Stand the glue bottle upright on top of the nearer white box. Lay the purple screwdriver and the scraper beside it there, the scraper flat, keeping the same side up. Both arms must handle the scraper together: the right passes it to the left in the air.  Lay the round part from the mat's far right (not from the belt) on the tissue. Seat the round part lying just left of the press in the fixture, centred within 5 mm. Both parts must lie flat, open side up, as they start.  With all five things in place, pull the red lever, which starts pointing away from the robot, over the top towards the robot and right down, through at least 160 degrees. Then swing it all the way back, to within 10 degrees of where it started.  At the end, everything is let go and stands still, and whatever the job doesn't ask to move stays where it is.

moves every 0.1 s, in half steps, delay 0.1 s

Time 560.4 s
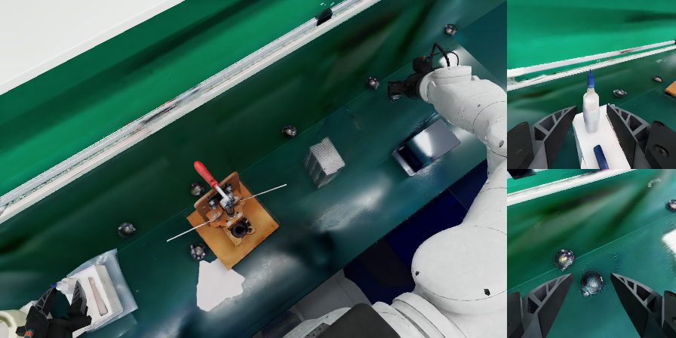C570 R612735402492582557599500513060e609633304 L390716258487549586599500515057e459664151

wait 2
L501486479e512494488
L508452437e536480461
L515428402e554464442
L516440412e547466449
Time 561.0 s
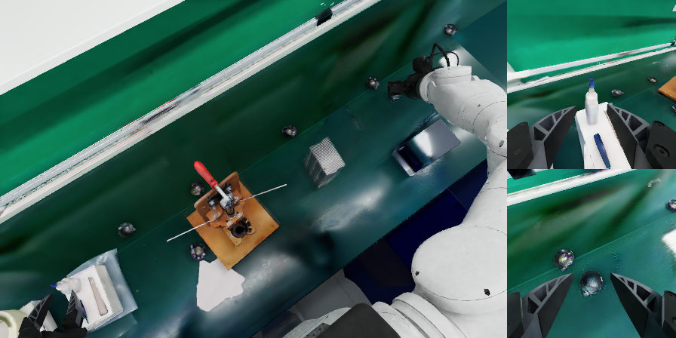C570 R612735402492582557599500513060e609633304 L391709250487548586599500515058e462662147

L509478454e524482475
L505498489
hold
hold
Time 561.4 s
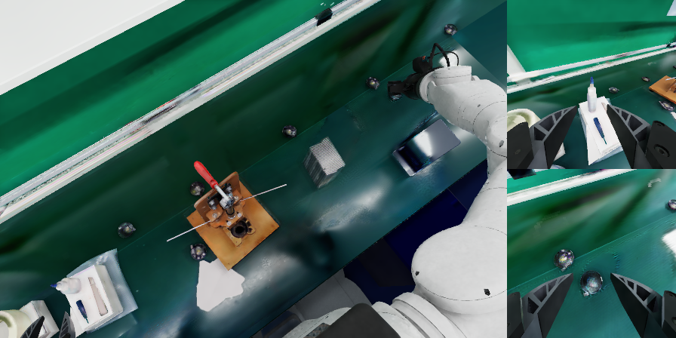C570 R612735402492582557599500513060e608633304 L392703241487549586599500515058e467658142

hold
R502512501e491510504
R501536503e471534508
R497552501e457552509
R496546495e464544506
R499522497e482520503
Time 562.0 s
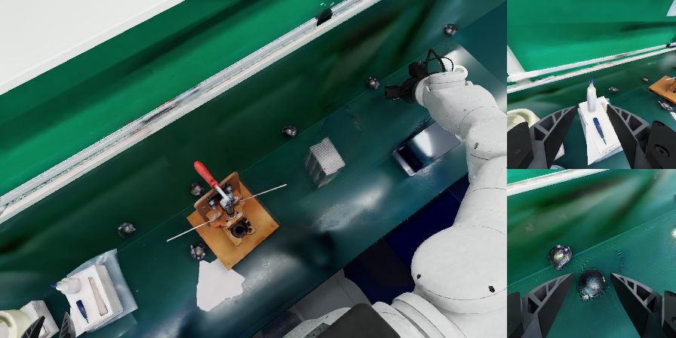C570 R612742402492582557599500514060e604639305 L393703241487549586599500515058e467658142

R503506499
hold
hold
hold
